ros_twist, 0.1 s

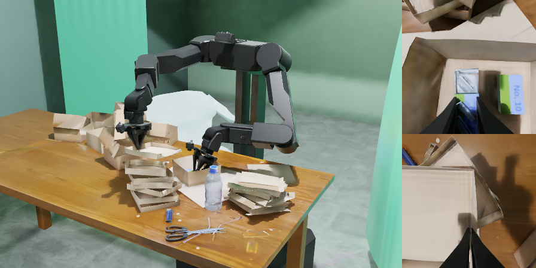R 610 -8 196, 8 14 -99, 16 -98 -12, 2. L 386 96 42, 51 -10 -85, -28 -96 -5, 23. Camera 1661 1268 843, -70 -63 -34, -67 74 0

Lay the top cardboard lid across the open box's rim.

right_twist: {linear: {x: 0.000, y: 0.000, z: 0.000}, angular: {x: 0.00, y: 0.00, z: 0.00}}
right_gripper: {position: 0.001}
left_twist: {linear: {x: -0.003, y: 0.000, z: -0.027}, angular: {x: 0.00, y: 0.00, z: 0.00}}
left_gripper: {position: 0.020}
